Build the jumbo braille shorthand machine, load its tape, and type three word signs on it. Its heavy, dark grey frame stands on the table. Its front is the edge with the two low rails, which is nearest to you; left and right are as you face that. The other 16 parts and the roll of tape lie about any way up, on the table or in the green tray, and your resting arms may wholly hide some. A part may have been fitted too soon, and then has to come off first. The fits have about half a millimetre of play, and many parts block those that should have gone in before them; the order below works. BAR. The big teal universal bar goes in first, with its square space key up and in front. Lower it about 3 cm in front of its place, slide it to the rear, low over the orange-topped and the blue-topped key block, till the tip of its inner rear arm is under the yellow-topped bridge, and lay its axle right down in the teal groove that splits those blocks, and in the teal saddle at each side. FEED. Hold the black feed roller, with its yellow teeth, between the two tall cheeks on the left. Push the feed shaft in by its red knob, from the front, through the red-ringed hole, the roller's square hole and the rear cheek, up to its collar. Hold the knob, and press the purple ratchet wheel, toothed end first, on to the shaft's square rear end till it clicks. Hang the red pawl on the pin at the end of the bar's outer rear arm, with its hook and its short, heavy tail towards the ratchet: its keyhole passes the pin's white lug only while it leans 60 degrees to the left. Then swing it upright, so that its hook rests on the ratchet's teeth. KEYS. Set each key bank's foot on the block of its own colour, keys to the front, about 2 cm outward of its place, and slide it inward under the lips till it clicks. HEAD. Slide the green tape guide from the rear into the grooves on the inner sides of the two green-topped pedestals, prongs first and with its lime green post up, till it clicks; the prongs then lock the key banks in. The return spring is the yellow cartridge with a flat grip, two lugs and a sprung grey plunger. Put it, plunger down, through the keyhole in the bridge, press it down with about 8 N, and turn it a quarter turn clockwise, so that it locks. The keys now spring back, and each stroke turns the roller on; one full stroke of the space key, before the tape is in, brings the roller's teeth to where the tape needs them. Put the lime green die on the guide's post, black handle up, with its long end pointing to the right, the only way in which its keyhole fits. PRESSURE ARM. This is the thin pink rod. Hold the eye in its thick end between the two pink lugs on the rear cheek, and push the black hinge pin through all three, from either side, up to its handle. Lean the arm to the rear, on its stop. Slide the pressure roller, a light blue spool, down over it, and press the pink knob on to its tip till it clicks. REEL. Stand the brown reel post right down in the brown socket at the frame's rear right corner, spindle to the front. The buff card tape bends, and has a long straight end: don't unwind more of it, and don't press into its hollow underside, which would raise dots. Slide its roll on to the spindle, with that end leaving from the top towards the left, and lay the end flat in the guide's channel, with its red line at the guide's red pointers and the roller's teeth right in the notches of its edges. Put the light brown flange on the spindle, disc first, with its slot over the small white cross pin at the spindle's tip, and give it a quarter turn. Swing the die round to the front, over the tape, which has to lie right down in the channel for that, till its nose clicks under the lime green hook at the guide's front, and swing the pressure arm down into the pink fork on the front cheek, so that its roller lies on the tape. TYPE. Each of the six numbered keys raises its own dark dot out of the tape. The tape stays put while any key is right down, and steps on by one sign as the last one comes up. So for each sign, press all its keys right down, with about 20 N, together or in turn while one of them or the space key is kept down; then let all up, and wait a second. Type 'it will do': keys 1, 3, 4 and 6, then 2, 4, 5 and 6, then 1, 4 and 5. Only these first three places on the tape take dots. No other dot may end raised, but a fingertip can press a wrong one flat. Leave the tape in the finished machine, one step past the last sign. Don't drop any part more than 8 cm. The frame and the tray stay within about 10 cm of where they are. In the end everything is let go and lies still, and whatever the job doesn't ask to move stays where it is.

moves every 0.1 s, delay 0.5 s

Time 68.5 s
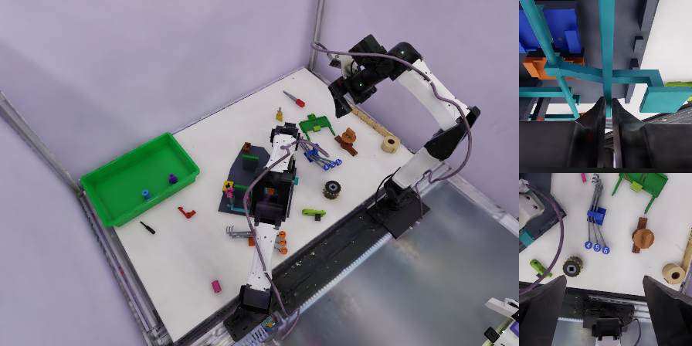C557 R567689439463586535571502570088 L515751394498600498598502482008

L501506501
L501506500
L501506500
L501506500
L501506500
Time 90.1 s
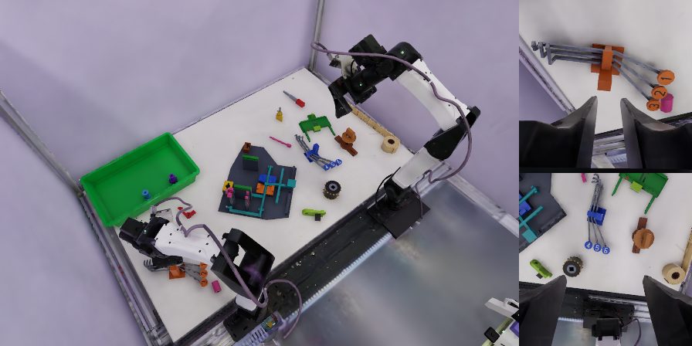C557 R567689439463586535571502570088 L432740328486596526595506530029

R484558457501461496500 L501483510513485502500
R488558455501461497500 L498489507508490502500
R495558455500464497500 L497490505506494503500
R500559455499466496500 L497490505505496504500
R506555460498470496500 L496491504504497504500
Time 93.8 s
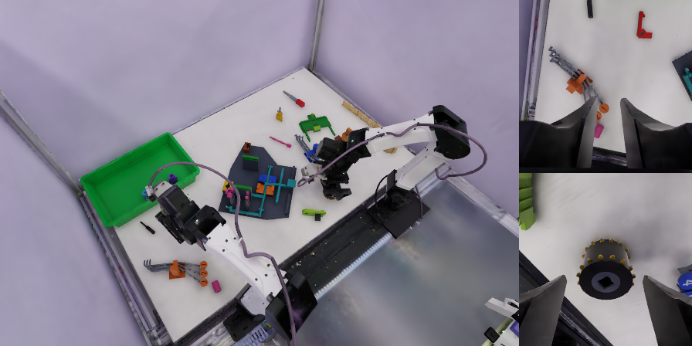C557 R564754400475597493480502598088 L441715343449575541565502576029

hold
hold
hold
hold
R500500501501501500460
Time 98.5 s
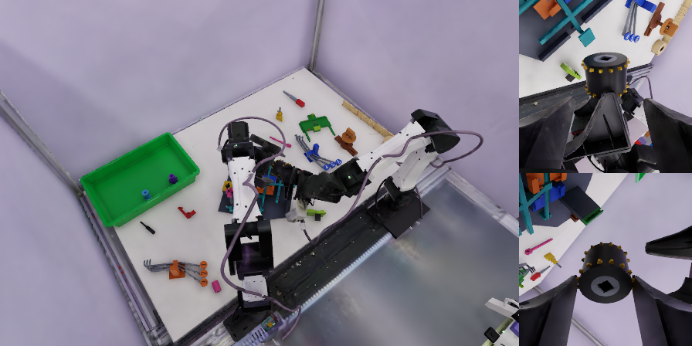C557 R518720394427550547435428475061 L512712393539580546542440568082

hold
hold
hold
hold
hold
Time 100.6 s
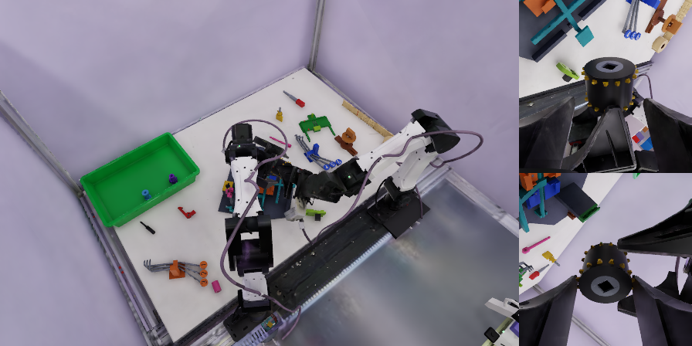C557 R518718394426548547436427475061 L516716394542579544541440569082

L497501504501498502500
L497500503
L497500503
L497500503
L497500503
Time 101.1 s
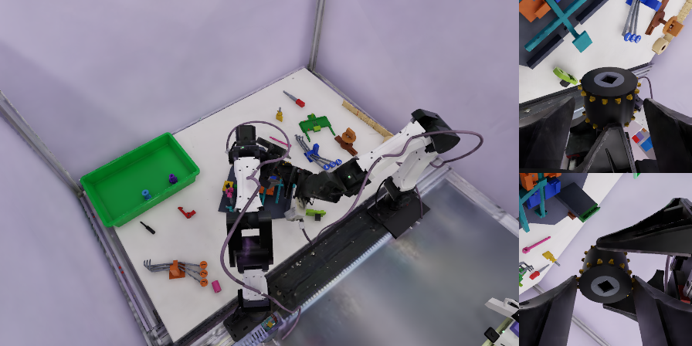C557 R518718394427548548436427475061 L518720396542579545541439568082

L498499502
L499499502
L500498501
L500498501
L500498501
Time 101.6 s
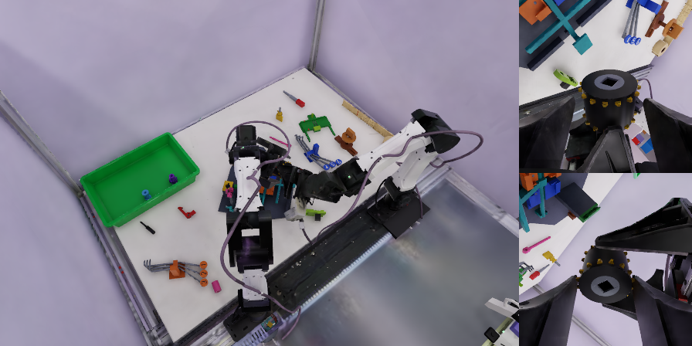C557 R518718394427548548436427475061 L518720397541579545541440569082

L500498501
L500498501
L500498501
L500498501
L500498501
L499497501
L498496502502500499500
L498496502
L499497501
L502498499
L503499499500501499500
L502499498
L501499498
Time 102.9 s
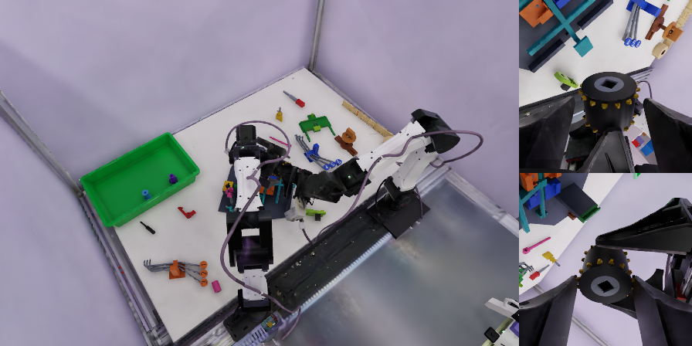C557 R518718394426549547436427475061 L517720397540579546541440569082

hold
L501499498
hold
hold
hold
L501499498
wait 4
L499500498500500501460
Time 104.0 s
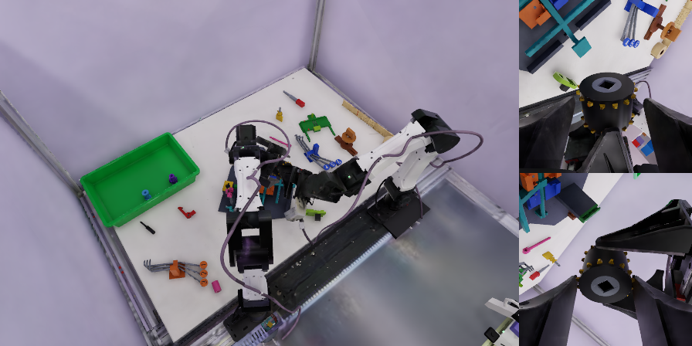C557 R518718394426549547436427475061 L517720398540579546541439568082

L497499498500499501460
L497499498500499501460
L498499499500499500460
L498499499500500500460
L498499499500500500460
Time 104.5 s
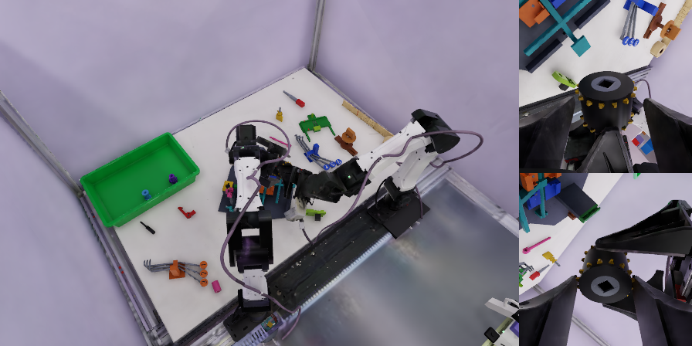C557 R518718394426549547436427475061 L518720398541579546540439568078

L498499499
L498499499
L498499499
L498499499
L499499499
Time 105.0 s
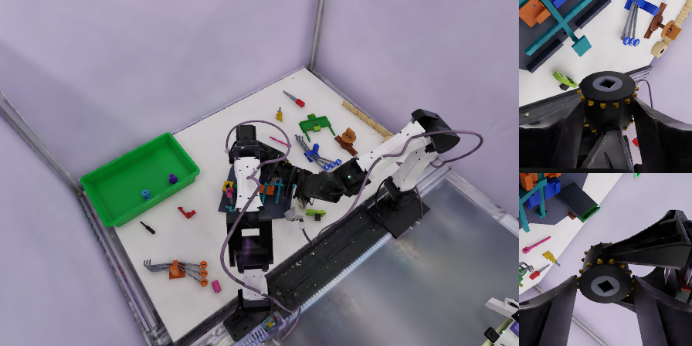C557 R518718394426548547436427475061 L517720397541579546541439568056

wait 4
R500500500500500500514
R500500500500500500509
R504497498500500500508
R507495496 L500498501
R516490491 L502497502
R524485486 L502497502
R529481484500502500500 L502497502
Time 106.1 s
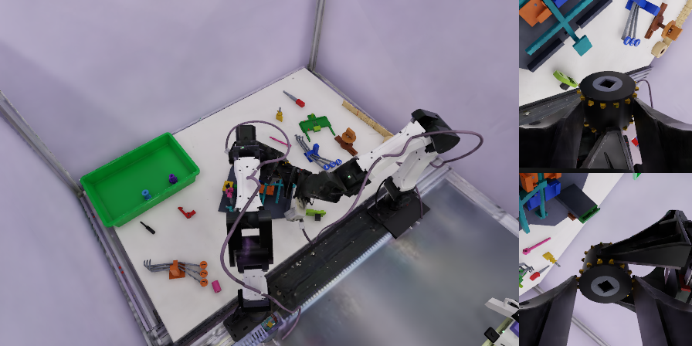C557 R518718394426549547436427476061 L517720397541579546540440569056

R531482486500503500500 L502498502
R531484491497506502500 L502498502
R532486494493507503500 L502498502
R530486503478515513500 L501498502
R526485510464522521500 L501498502
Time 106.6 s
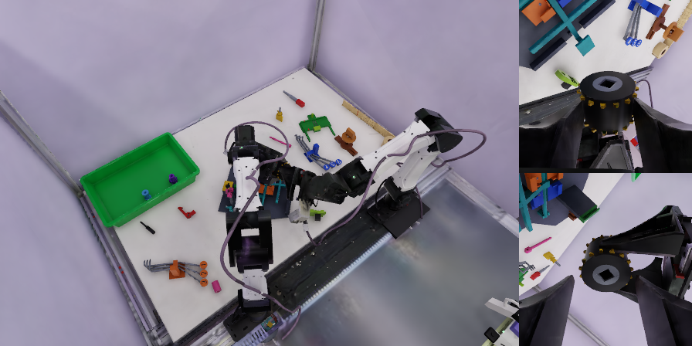C557 R521716390425549545437427475070 L517720397541580545540440570056

R522482518453527529500 L500498502
R518481521448529533500 L500498501
R514481521446528534500
R511480518445526536500
R507479513445523536494
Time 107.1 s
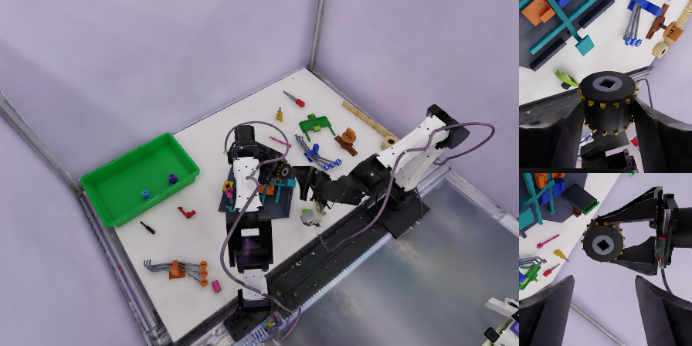C557 R529710386424549543442420488070 L517720397541579545540440569056

R504478511444521537494
R497475511443519537494
R491473512442517538500
R483476530450518532495
R477480546458519526500
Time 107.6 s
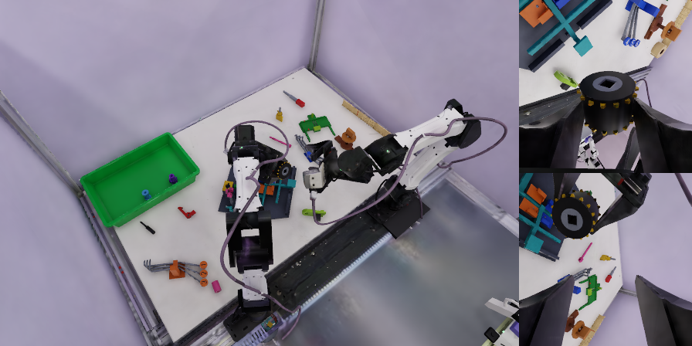C557 R535699395420542543485416553069 L517720397541579546540439569056

R473493560470518515495
R471507565478515506500
R474523564484510498500
R479530563487506495500
R486534562489504493500
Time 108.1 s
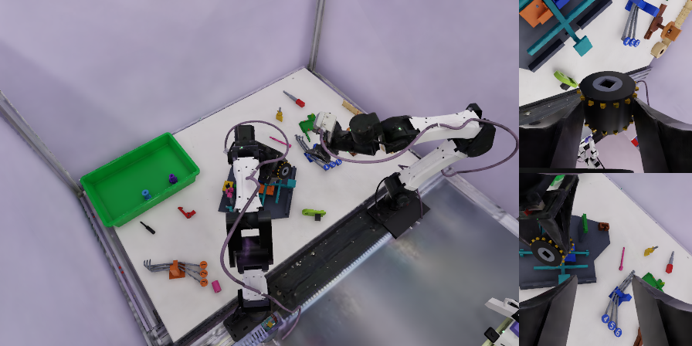C557 R535689407417534545534466588061 L517720397541579546540439569056

R491536562490503492500
R496537561491502492500
R501540561491502492500
R508543560490501492495
R512544559490501493495
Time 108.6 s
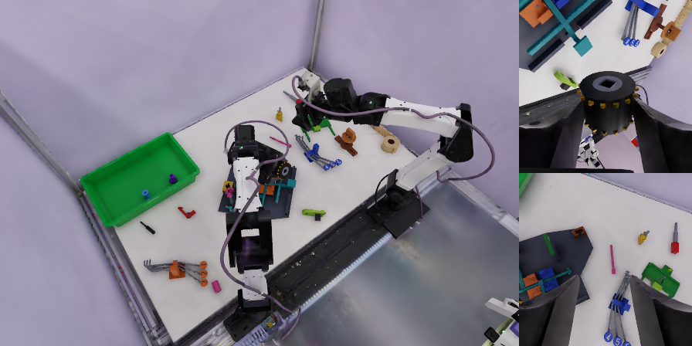C557 R529694438431544558559487580058 L517720397541579546540439569056

R517545557490500494500
R520546554489500494500
R524548551489500495500
R526548550489500497500
R529550547489501497500
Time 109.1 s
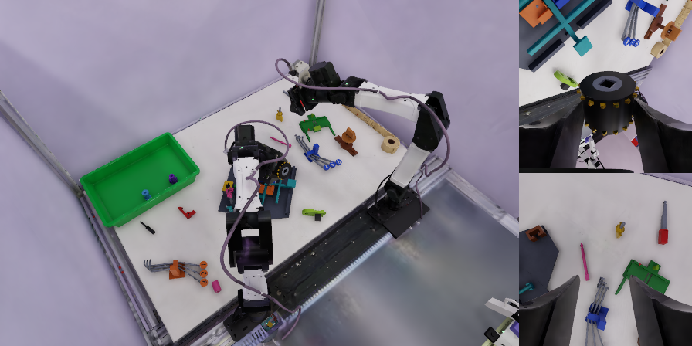C557 R531710466444559559567490573055 L517720397541579546540439569056

R530550545490502498500
R523546538492502499500
R516542530493501500500
R499535521496498500500
R484528517499496501500
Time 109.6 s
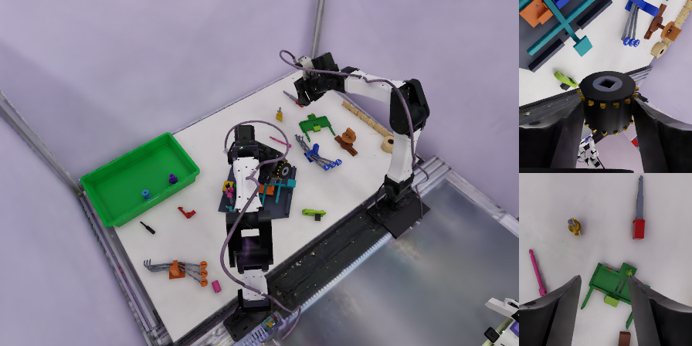C557 R542728491454570555574495568054 L517720397541579546540439569056

R479521512501495502500
R480517509501495502500
R483510504501495502500
R486504502501495502500
R488501500501495502500
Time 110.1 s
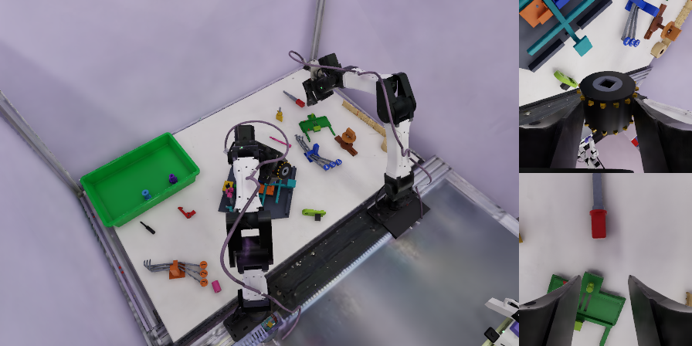C557 R553744505462577551579499561054 L517720397541579546540439569056

R489500499501496502500
R489501498501496502500
R489502498500496502500
R491502497500496501500
R494503497500497501500
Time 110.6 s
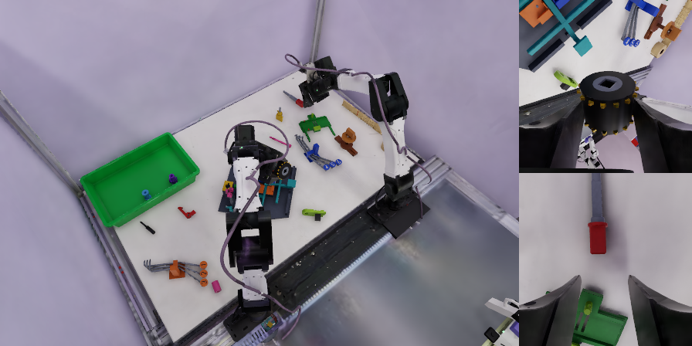C557 R550751509462577551579499562054 L517720397541579546540439569056

R497503498
hold
R501502499
R502503498
R502503498
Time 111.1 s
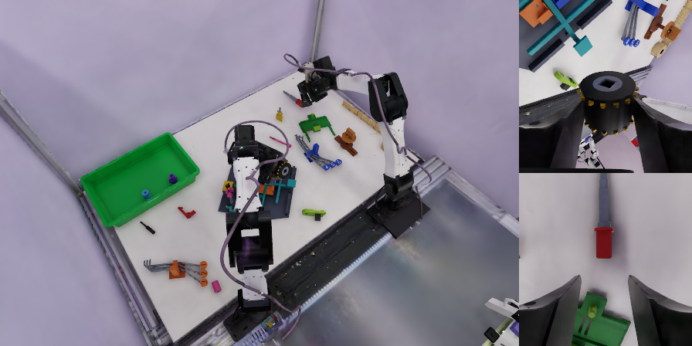C557 R548750509459576550577500564054 L517720397541579546540439569056

R502503498
R502503498
R502503498
R502503498
R502503498
R502503498
R502502499
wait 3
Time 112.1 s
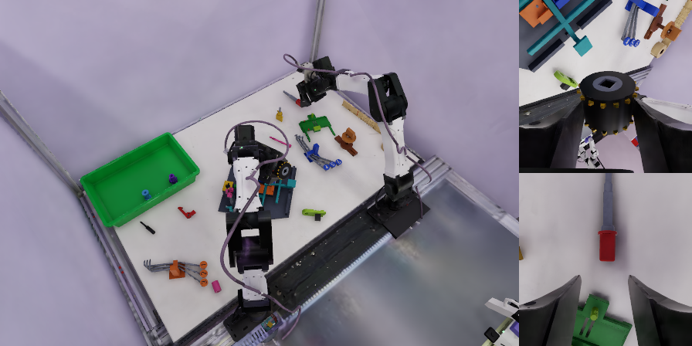C557 R547750509457575550576500565054 L517720397541579546540439569056

hold
R497503505
R494506508
R491511513
R489511517
R487507518
R487504517503500501500
R487499516504500501500
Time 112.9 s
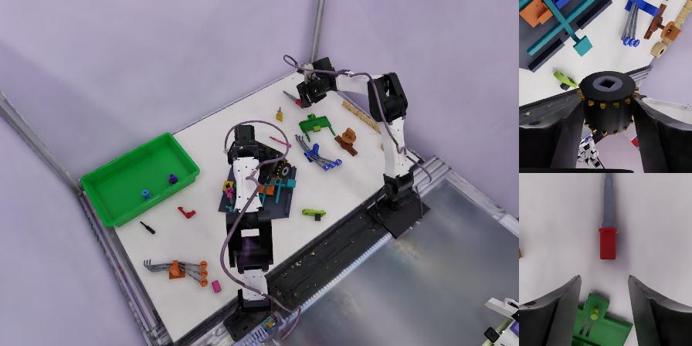C557 R547751508458576550576500565054 L517720397541579546540439569056

R488497515504500502500
R490493512504500502500
R493492510504500502500
R494492509503501501500
R494492508503501501500
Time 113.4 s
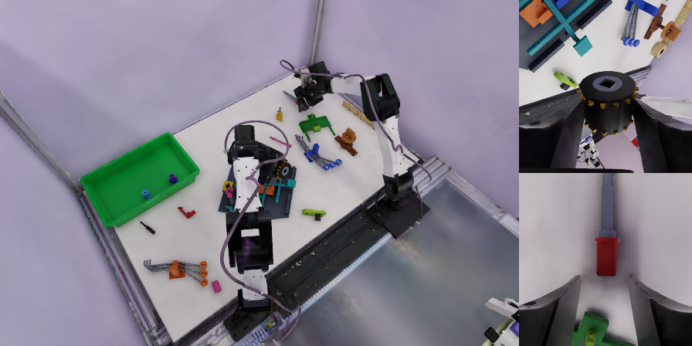C557 R546759511459578547576501565054 L517720397541579546540439569056

R494492508503501501500
R495492507503500501500
R495492506
R497494504
R498497503
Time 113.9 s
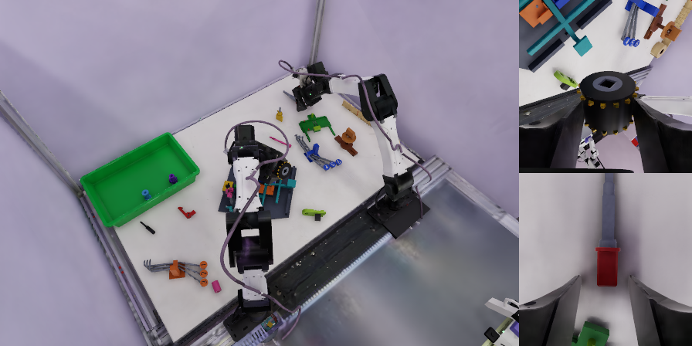C557 R544760513459577548576501565054 L517720397541579546540439569056

hold
hold
hold
hold
hold
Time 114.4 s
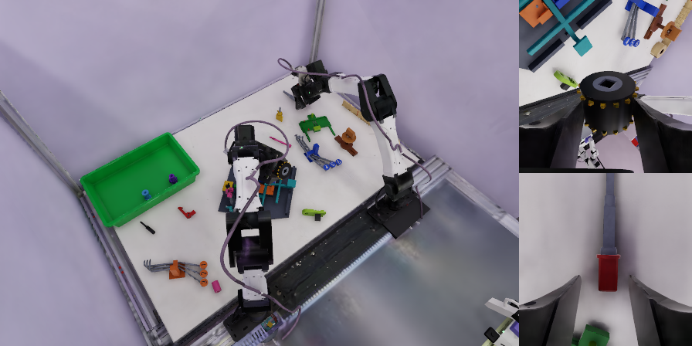C557 R542759514458576549576500565054 L517720397541579546540439569056

hold
R500500500500500500460
R501500500500500500460
R501500500500500500460
R501500500500501500481
R500500499500500500481
R500500499500500500481
hold
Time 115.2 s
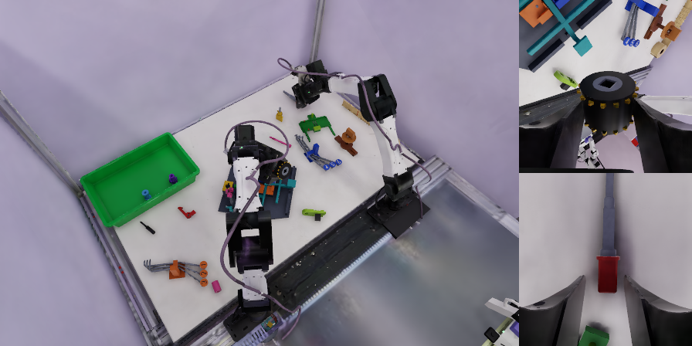C557 R542759515458576550576500565032 L517720397541579546540439569056

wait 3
R500495499 L500495500
R500489499 L500490500
R501479499 L500482501
R501469498499500499490 L499478501
R497455492 L495475500505498499490
R493442488499501498490 L490474500509496498490
R480434474500499498490 L478461499523493496490
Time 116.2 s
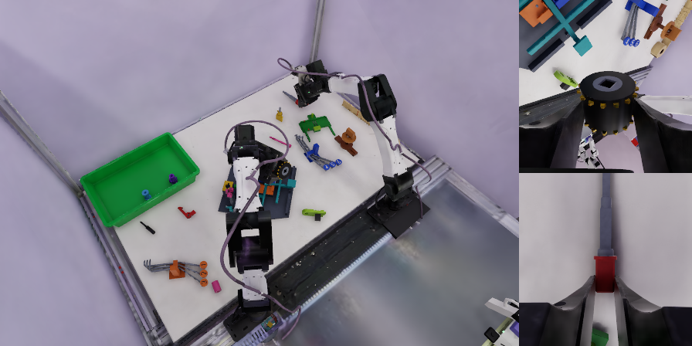C557 R543759515458576550576499565020 L517719397541579546540439569056

R469425462501498498490 L466442501538489495490
R461421450503496499490 L454432489551486498490
R458422444504495500490 L451424479560485501490
R462432440504495500490 L456435465562486506490
R467442438504496499490 L461444456561487510490
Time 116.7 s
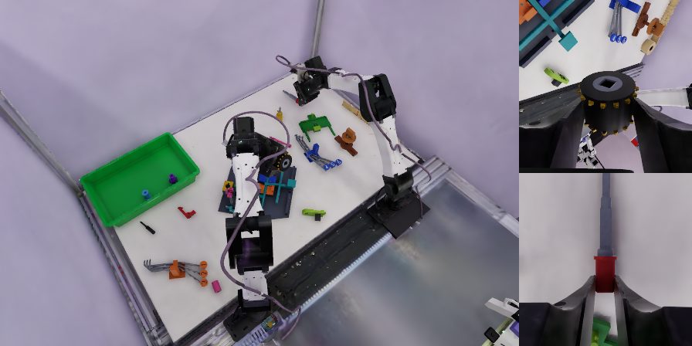C557 R542755514460578548576499565020 L516710398541576550540436565056

R473451436504497499490 L468467454556488514490
R476458432504497499490 L473483454551489517490
R481464428504496499490 L474513465537489514490
R485470425504496498490 L473535475525489510490
R490475425505496499490 L473549490511491503490
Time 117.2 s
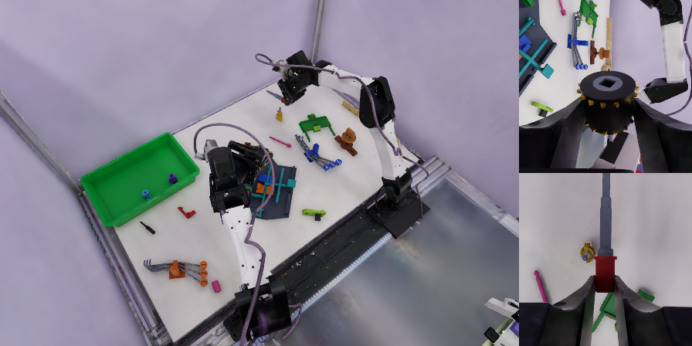C557 R523735493458579544568496573020 L499690387527534590532409525056

R494477425505496499490 L473556499502493497490
R499480426506496500490 L474561506493495490490
R500479428507496501490 L475567508488495485490
R506481429507496502490 L479571505484495482490
R508482429508496504490 L484573502483494481490
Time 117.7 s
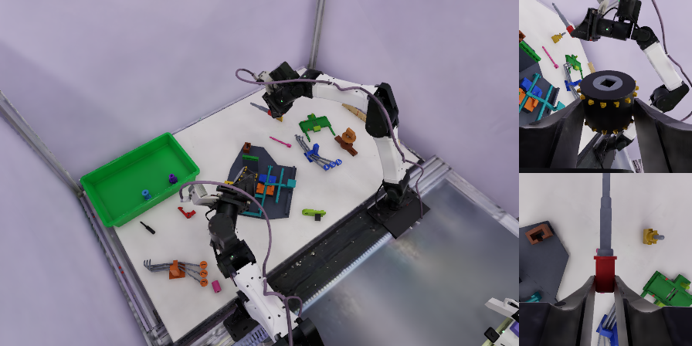C557 R511726468454579542560492580020 L489693373511494599545411490056

R513486431508495505490 L490562498486495484490
R515488432508495506490 L493555496488495486490
R519492434508495507490 L496543495491495489490
R521496436508495509490 L498533496494496492490
R525504439508495510490 L499522497498496496490
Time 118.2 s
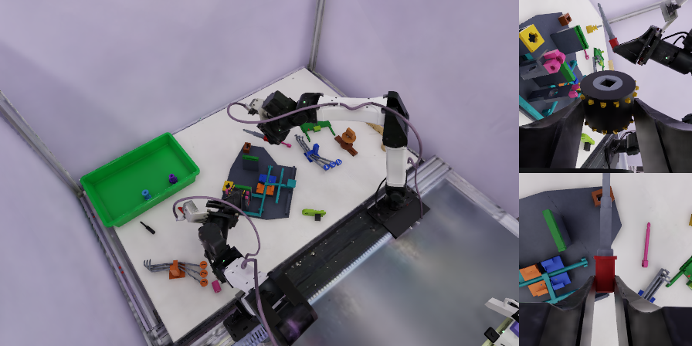C557 R507724431452579538546486588020 L480724374504511599529405509056

R527508442507495511490 L499515499500496498490
R529519449506494511490 L499510500501496500490
R530528455505493510490 L499506501502496501490
R527533468505494508490 L499505500502496501490
R520532477505495507490 L500506500501497500490
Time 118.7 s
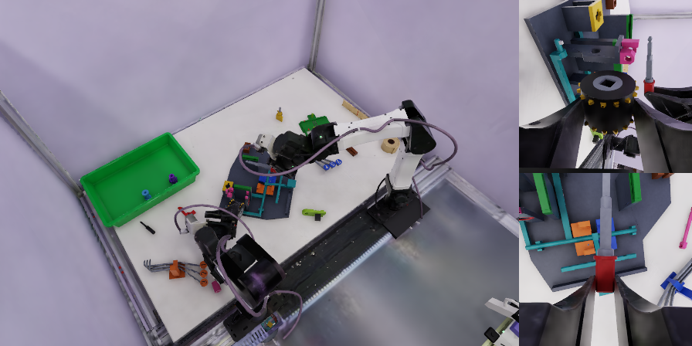C557 R514727399445576534531480593020 L479743374506528596512404527056

R500520491503499508490 L500505498501497499490
R484510500502502509490 L500504497500497499490
R474502508501504508490 L500503497500496499490
R472502512502504506490 L501502497500497499490
R476500513503503504490 L501502497500497499490
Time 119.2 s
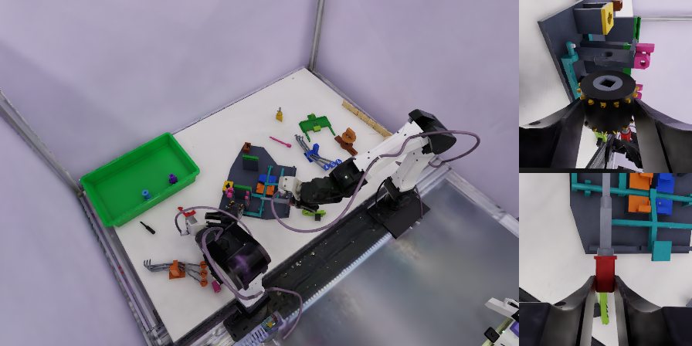C557 R529741376438573528514475596020 L479747374505528596512404527056

R477495512502503504490 L501502497500497499490
R481490507501502505490 L500502497500497499490
R485489504501501505490 L500502498
R490490504501501504490
R492491504501501503490
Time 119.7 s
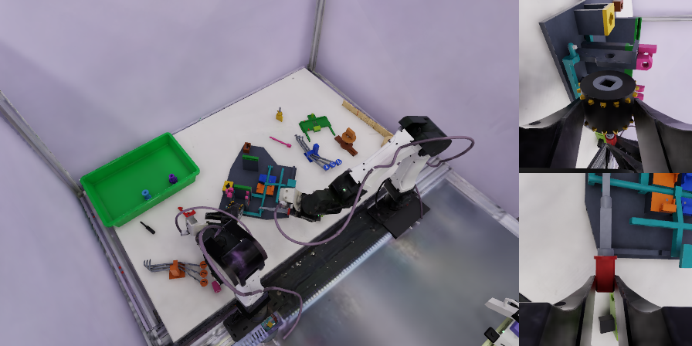C557 R527749374435571527513475596020 L478747375505527596512404527056

R493492504
R493492504
R494493504
R495494504
R498497503
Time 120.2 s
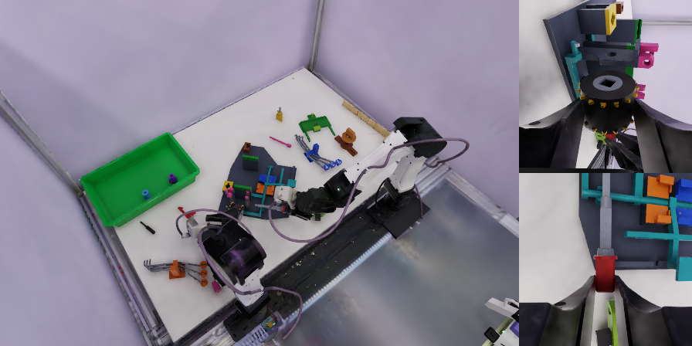C557 R523749376434569528514475596020 L479747374503527596510404527056

R500499503
R500499502
hold
L502501502
L503502504
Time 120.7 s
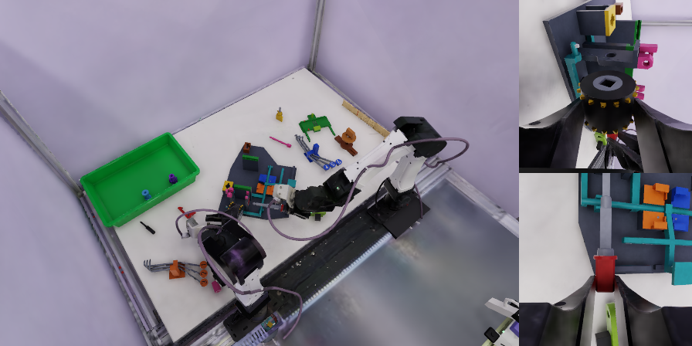C557 R521747376433568529515475596020 L478747374502527596510404526056

L503501506
L501500507
L498497508
L496496509
L493495508
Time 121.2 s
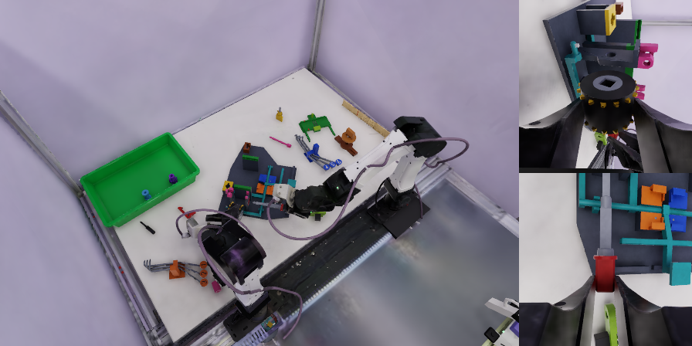C557 R521747376433568529516474595020 L479748374503527596510404527056

L490494507502499502490
L488492507503499502490
L488492508503499502490
L490494506
L490495505
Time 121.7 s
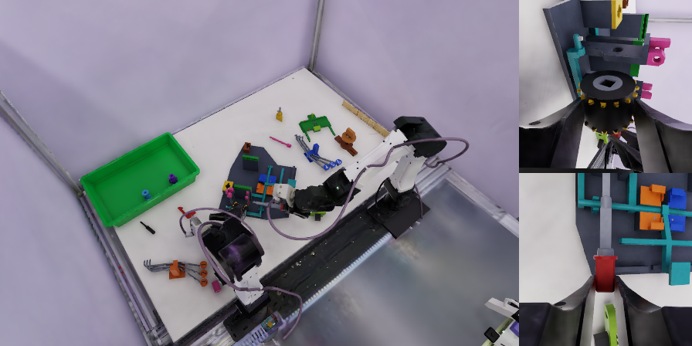C557 R521747377433568530516474595020 L481750375504529595509405529056

L491495505
L493494506
L494494507
L495494508
L495494509
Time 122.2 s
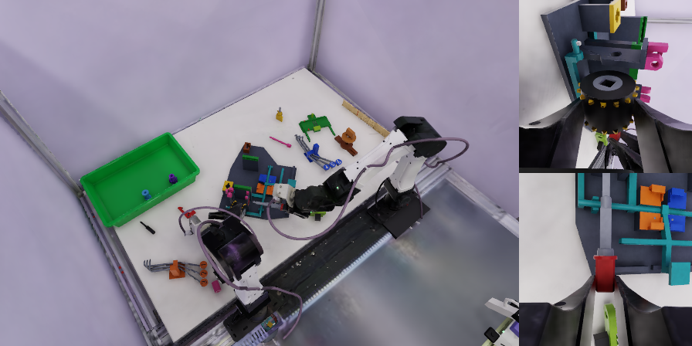C557 R521747377433568530516474595020 L480749376504529596509405528056

L496494509502499501490
L496495509502497501490
L496495508502496501490
L495495508502495501490
L496494507502495501490
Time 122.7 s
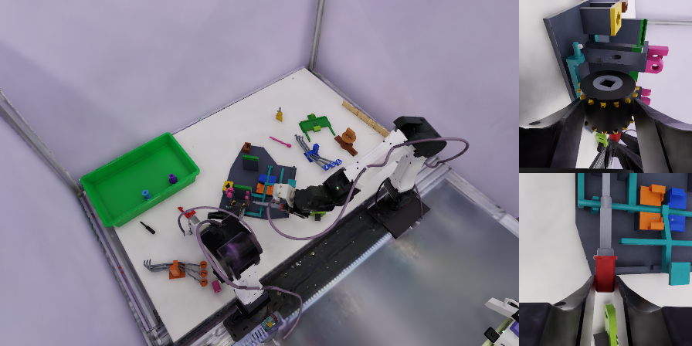C557 R521747377433568530516474595020 L480749376504529596509405528056

L497494508503495502490
L497494508503495502490
L497494509503495502490
L498494510502495502490
L497494510502496502490
